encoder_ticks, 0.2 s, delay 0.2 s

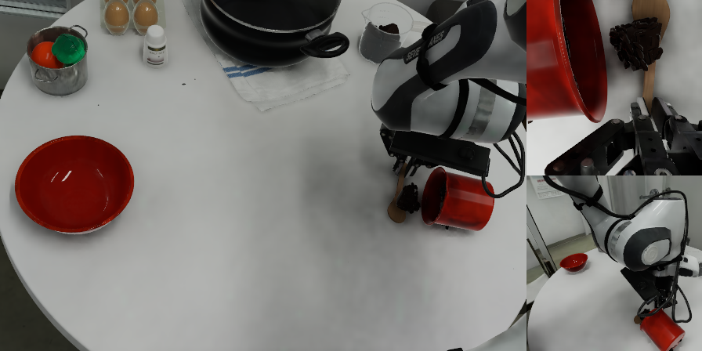R joints -28 69 6 -87 -16 157 11, 594 -227 14, -1 0 -100, 37 93 0, 9. Camera 1 197 862, 55 -18 -81, -10 -98 15
1729,2838,2120,1054,1866,3829,2174,9

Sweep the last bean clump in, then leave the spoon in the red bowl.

1707,2840,2127,1074,1870,3812,2133,0
